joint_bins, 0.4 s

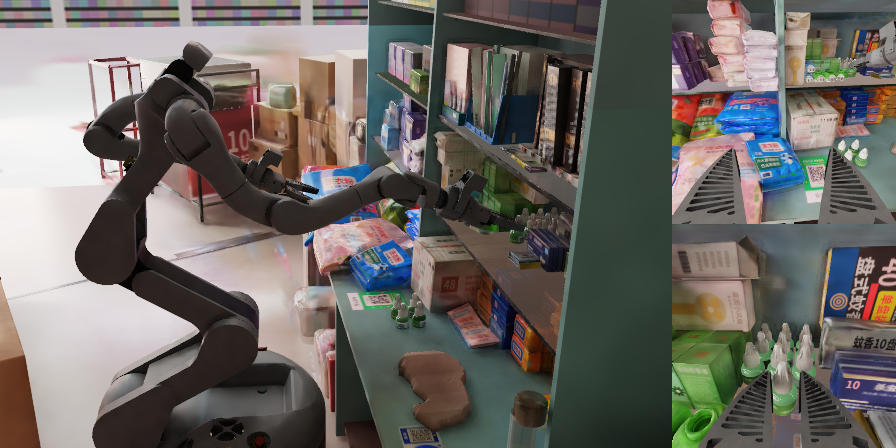R joints -16 1 -12 -77 9 -42 -5, 860 -96 327, 91 15 -38, 16 -99 -1, 36. L joints 128 -3 -9 -163 -4 17 -6, 339 261 303, 92 0 -39, -1 -100 -2, 119. Base. Camera 217 -1794 966, 8 94 -34, 100 -9 0

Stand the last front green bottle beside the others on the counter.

129 129 128 130 128 129 128 38 128 128 128 128 128 128 128 252 128 128 128
